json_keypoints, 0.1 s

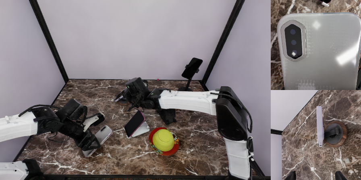R 385 35 165, 76 36 -54, -19 -67 -71, 50. L 151 188 90, 5 -52 -85, -72 -61 33, 76. Camera -144 5 660, 76 0 -65, 0 -100 1
{"right": {"points": [293.4, -7.9, 229.4, 391.4, 58.9, 189.8, 378.3, 11.7, 139.9]}, "left": {"points": [144.9, 250.5, 192.3, 116.9, 158.4, 106.1, 185.8, 217.0, 74.4]}}

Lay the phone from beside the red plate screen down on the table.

{"right": {"points": [292.1, -9.3, 233.2, 395.0, 48.6, 192.4, 380.6, -1.1, 145.3]}, "left": {"points": [151.3, 270.3, 177.3, 133.6, 217.4, 67.6, 177.7, 248.6, 59.1]}}
